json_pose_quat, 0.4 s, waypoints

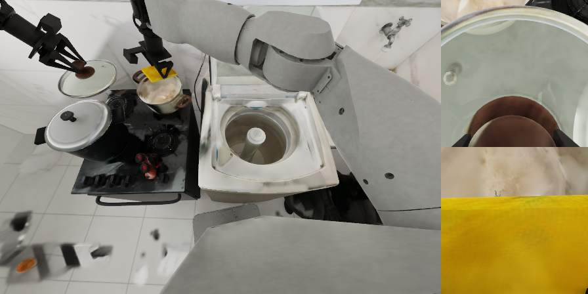R 738 194 155, 6 21 -98, 85 50 16, 69. L 715 440 223, -9 -49 -87, -98 18 0, 46. Base. Head -12 66. Camera 173 45 555, 41 -8 -91, -18 -98 1
{"right": {"position": [0.738, 0.194, 0.155], "rotation": [0.023, -0.489, -0.866, -0.107], "gripper": 0.069}, "left": {"position": [0.715, 0.440, 0.223], "rotation": [0.200, 0.618, -0.742, 0.164], "gripper": 0.046}, "base": [0.000, 0.000, 0.000], "head": [-0.205, 1.158]}

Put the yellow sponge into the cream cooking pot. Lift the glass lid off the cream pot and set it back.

{"right": {"position": [0.737, 0.225, 0.079], "rotation": [0.020, -0.484, -0.867, -0.111], "gripper": 0.059}, "left": {"gripper": 0.036}}
